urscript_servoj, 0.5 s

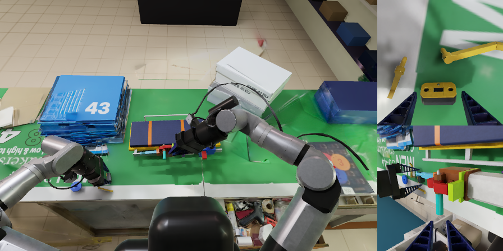R joints 55 -155 -78 -90 -158 52 -62, 402 16 187, 7 70 -71, 6 -71 -70, 18. L joints -87 93 -82 -99 -65 -68 140, 381 295 21, 5 -20 -98, 96 27 0, 57. Camera -5 -1 922, 59 -6 -81, -4 -100 4
servoj([0.9557, -2.6980, -1.3640, -1.5757, -2.7552, 0.9109, -1.0788]) # right
rq_move(210) # right
servoj([-1.5250, 1.6145, -1.4364, -1.7313, -1.1331, -1.1932, 2.4441]) # left
rq_move(114) # left

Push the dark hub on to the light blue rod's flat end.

rq_move(213) # right
servoj([-1.5139, 1.6056, -1.4431, -1.7326, -1.1403, -1.1746, 2.4427]) # left
rq_move(217) # left
